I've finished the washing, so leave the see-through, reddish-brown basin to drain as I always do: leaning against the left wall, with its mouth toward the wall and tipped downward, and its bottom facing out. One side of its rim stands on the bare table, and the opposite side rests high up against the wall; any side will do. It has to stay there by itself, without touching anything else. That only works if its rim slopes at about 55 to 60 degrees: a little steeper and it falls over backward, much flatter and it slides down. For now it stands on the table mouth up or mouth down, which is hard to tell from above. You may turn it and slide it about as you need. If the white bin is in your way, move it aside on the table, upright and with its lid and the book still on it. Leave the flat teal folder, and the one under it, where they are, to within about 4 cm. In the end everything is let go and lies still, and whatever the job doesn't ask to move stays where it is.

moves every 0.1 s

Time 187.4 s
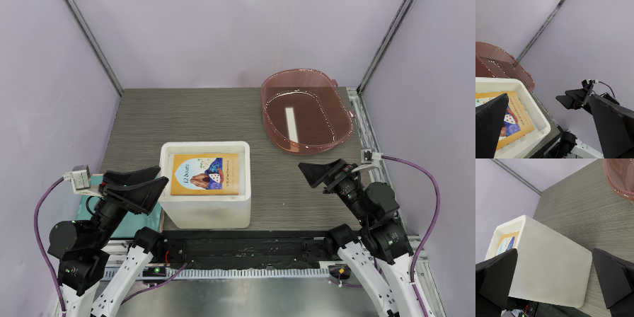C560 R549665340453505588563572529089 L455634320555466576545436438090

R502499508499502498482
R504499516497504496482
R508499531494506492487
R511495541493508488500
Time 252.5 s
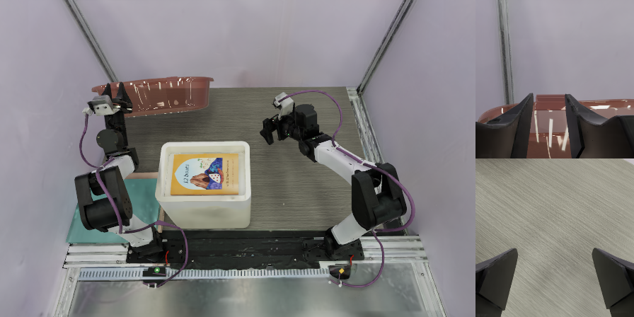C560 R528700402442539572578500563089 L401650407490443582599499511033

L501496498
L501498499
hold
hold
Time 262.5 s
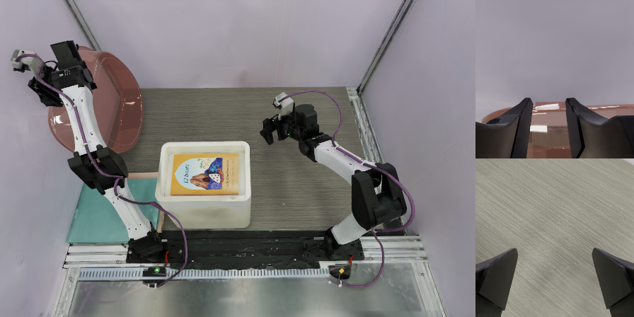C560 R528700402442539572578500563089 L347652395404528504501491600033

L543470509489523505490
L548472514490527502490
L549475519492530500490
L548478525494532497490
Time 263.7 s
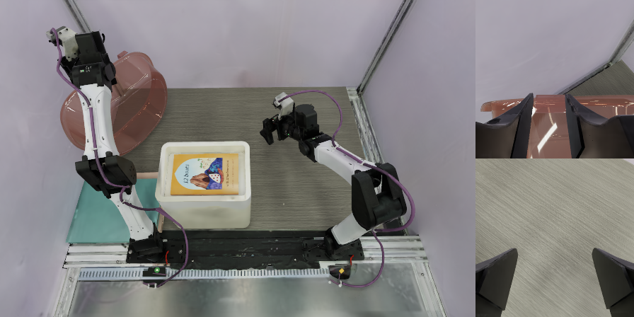C560 R528700402442539572578500563089 L372647409418535545551511585033

L545514540503522488490
L538524541504518487490
L532535542504515485490
L526545541504512484490
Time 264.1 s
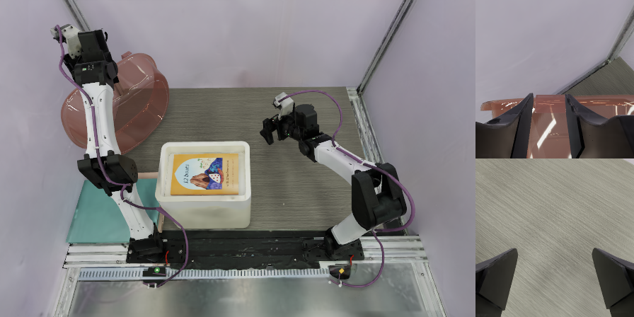C560 R528700402442539572578500563089 L374647411419534547553513584033

L521555542503510483490
L513563541503506483490
L517560539502507483490
L521560537500508482490
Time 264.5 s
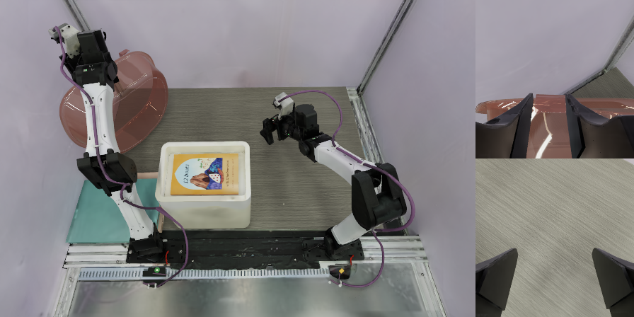C560 R528700402442539572578500563089 L371647413417530546551508586033

L525560535498510482490
L528560534497511482490
L528561533496512482490
L529561533496512482490
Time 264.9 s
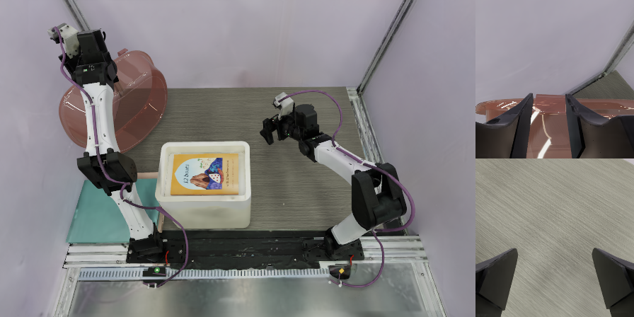C560 R528700402442539572578500563089 L370647414416530546549507587033

L529561533496512481490
L529561533496512481490
L529561533496512481490
L529562532496512481490
L529563532496512481490
L529563532496512481490
L529561532496512481490
L500500500500500500490
hold
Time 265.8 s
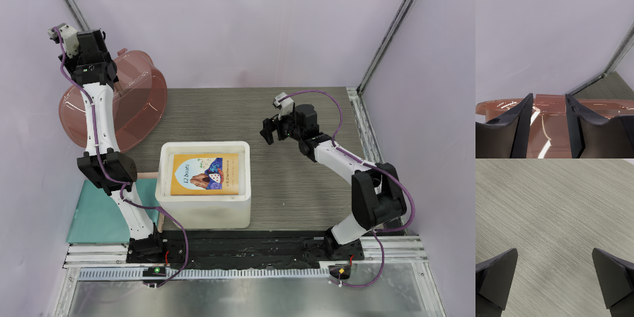C560 R528700402442539572578500563089 L370647414416529545549507587033

L501504502
L502506503
L503506503
L503506503
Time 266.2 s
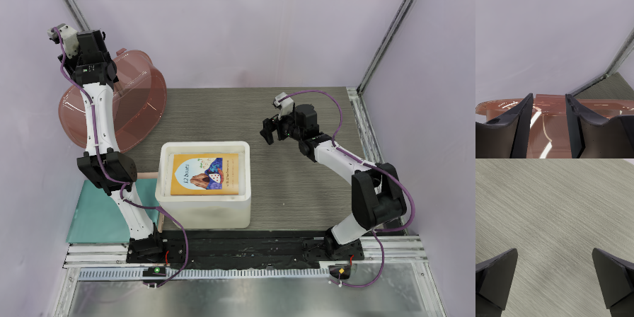C560 R528700402442539572578500563089 L369647413415529544548508587033

L504506504499503498490
L505505504499503498490
L505505504499503498490
L505508505500503500490
L505511505501503501490
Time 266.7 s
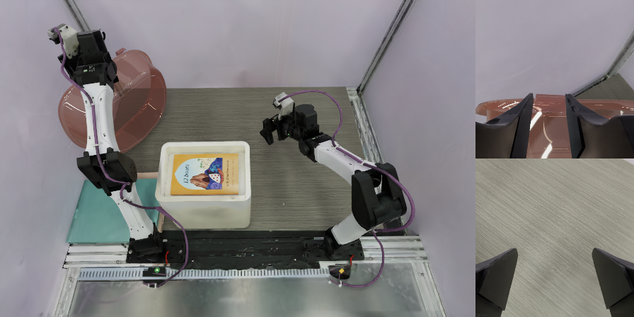C560 R528700402442539572578500563089 L369647413414528544547508588033

L505511504502503501490
L506512506503504505490
L506514508504504508490
L507513509507505513490
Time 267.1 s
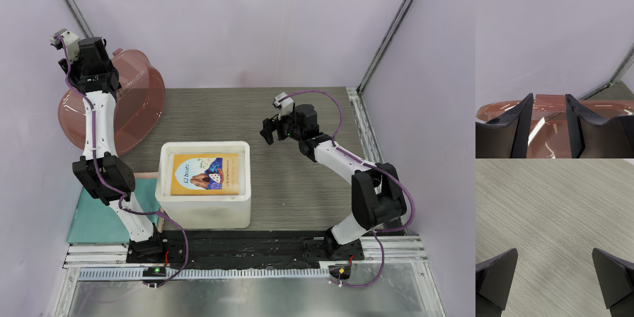C560 R528700402442539572578500563089 L368647410412519544546507589033

L509512513508506516490
L510511517509507518490
L510509519510507519490
L512508518510507520490
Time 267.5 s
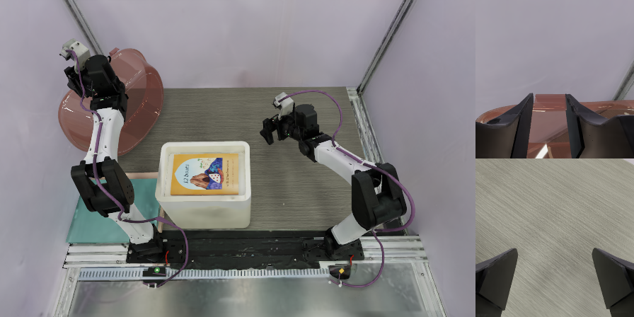C560 R528700402442539572578500563089 L367648409411501545545507589033

L512508517510507521490
L513507516509507520490
L514507515509507519490
L513506515508507517490
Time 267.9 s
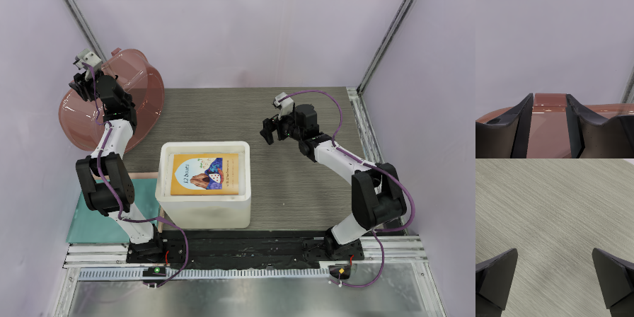C560 R528700402442539572578500563089 L368648410414479546545507589033

L511506513506506515490
L509507511504504510490
L507508509501503505490
L506509507
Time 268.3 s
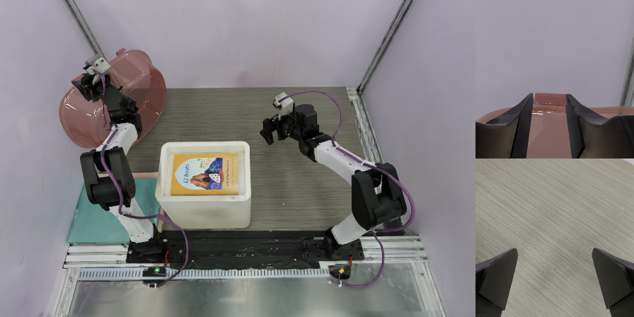C560 R528700402442539572578500563089 L371648412419464547548508587033

L505509506
L505509505
L504509505
L504509505
L504509505
L504509505
L504509505
L504509505
L504509505
L504509505
L504502505500502497490
L505494505501503497490
L507483506502505494490
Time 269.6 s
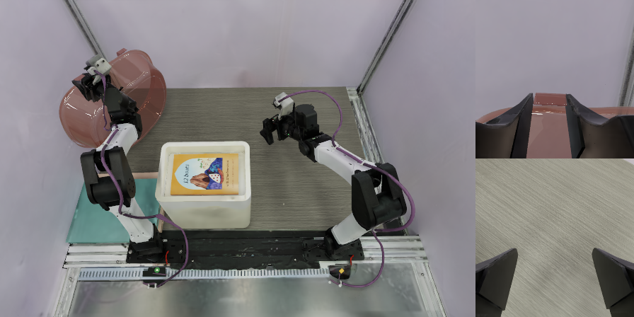C560 R528700402442539572578500563089 L371647413420464548549508587033

L510472507504508492490
L516471507503512488490
L522470505505515485490
L528470504505518483490
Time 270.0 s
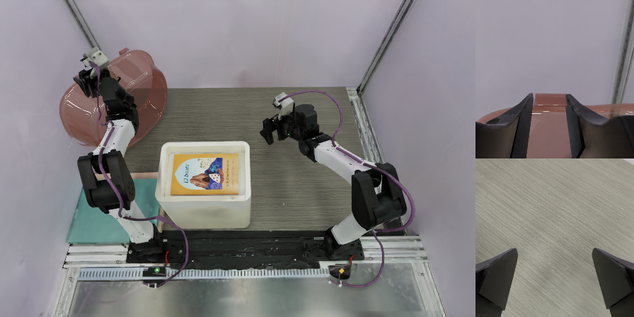C560 R528700402442539572578500563089 L371647415420473554553512584033

L532470506505520481490
L535470508505521481490
L538469509506521480490
L540473509505521480490
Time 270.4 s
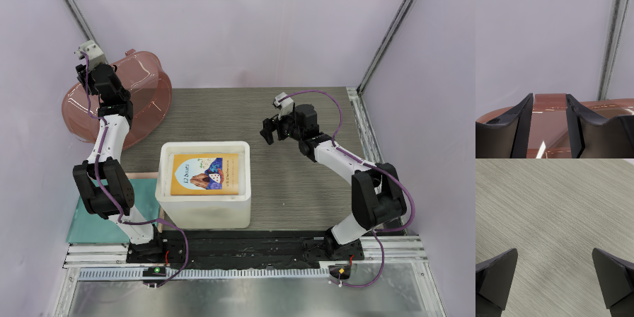C560 R528700402442539572578500563089 L374648417423493564563513577033

L541475509505521480490
L538475508508519483490
L537477508509517485490
L536478508509516486490
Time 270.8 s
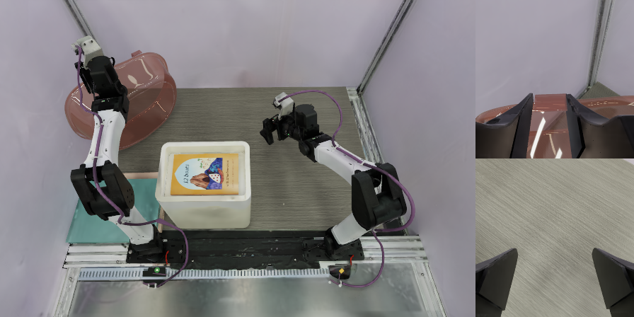C560 R528700402442539572578500563089 L377649417427505569569512572033

L535480510509516486490
L535481510509516487490
L534483510509515487490
L533485510508514487490
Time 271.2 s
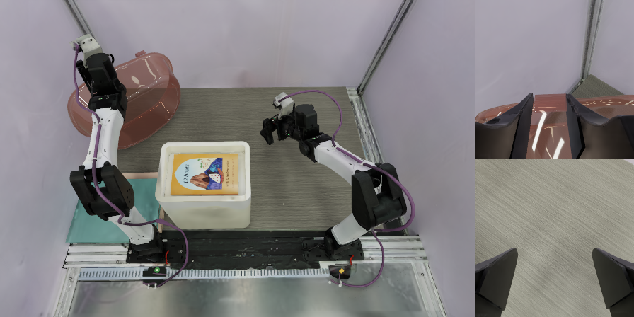C560 R528700402442539572578500563089 L380649417431511572572510568033

L532485510508514488490
L530485510509513489490
L528484510509511490490
L527484510510511491490
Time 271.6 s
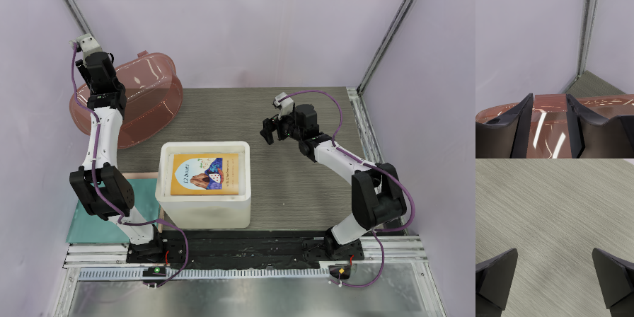C560 R528700402442539572578500563089 L381649418433514573574509566033

L527484510510510491490
L526484510510510492490
L525484509510510492490
L524484509510509492490
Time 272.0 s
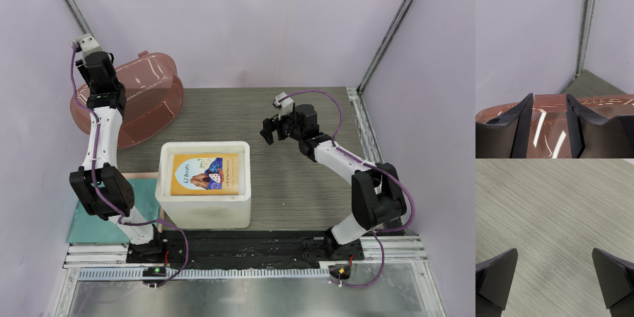C560 R528700402442539572578500563089 L381649418434514574575508566033

L524484509510509492490
L523484508510508493490
L516483506509506495490
L506482502508502498490
